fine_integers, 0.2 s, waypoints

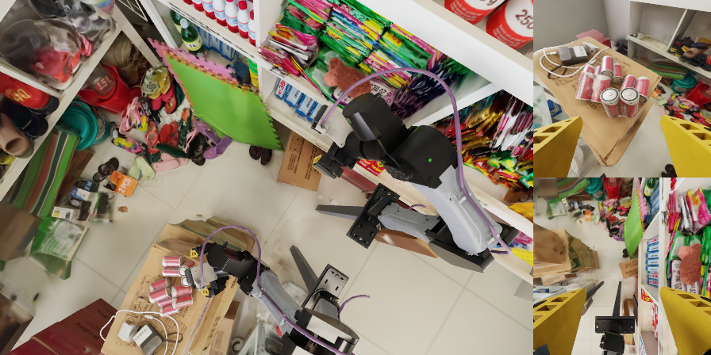R 276 -198 314, 47 2 -88, 3 -100 -1, 93. L 377 290 76, 53 68 -50, 78 -62 -2, 93. Camera 320 -3 962, 5 -7 -100, -83 -55 0
27591,-19832,31356,-30352,-408,-7536,9300,37732,29049,7561,-21628,-10282,-12310,9300

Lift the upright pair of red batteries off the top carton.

27590,-19830,31359,-30351,-408,-7537,9300,37672,29122,7536,-21679,-10291,-12247,9300
